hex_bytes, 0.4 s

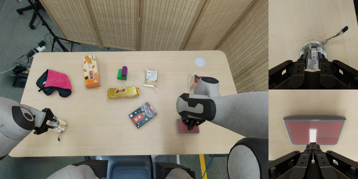R 313 832 108, 0 88 -47, 100 1 2, 1. L -439 789 121, 17 99 -3, -21 0 -98, 22. Camera 879, 0 93 37, 100 0 0

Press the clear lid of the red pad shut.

828801870800800800FFF8458046638017F8802BE8
